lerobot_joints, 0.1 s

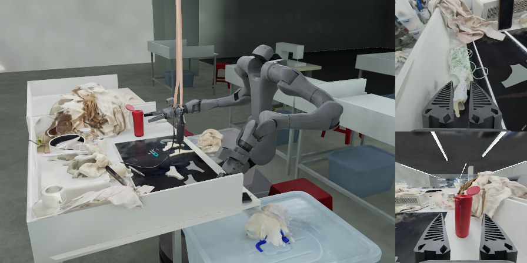R joints -118 -29 30 -101 36 0 20, 526 -522 106, 99 0 -14, 0 -100 0, 119. L joints 130 66 -33 -129 -87 49 35, 446 418 30, 61 9 -79, -3 -99 -14, 52. Camera 958 1626 803, -32 -88 -34, -94 34 0
{"right_j1.pos": -118.2, "right_j2.pos": -28.8, "right_j3.pos": 29.9, "right_j4.pos": -101.1, "right_j5.pos": 36.1, "right_j6.pos": 0.3, "right_j7.pos": 19.7, "right_grip.pos": 99, "left_j1.pos": 130.2, "left_j2.pos": 66.1, "left_j3.pos": -32.6, "left_j4.pos": -129.2, "left_j5.pos": -87.0, "left_j6.pos": 48.6, "left_j7.pos": 34.9, "left_grip.pos": 43}

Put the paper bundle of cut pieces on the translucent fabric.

{"right_j1.pos": -118.2, "right_j2.pos": -28.7, "right_j3.pos": 30.2, "right_j4.pos": -101.1, "right_j5.pos": 36.4, "right_j6.pos": 0.4, "right_j7.pos": 19.8, "right_grip.pos": 100, "left_j1.pos": 130.2, "left_j2.pos": 65.9, "left_j3.pos": -32.3, "left_j4.pos": -129.2, "left_j5.pos": -86.4, "left_j6.pos": 48.1, "left_j7.pos": 34.6, "left_grip.pos": 13}
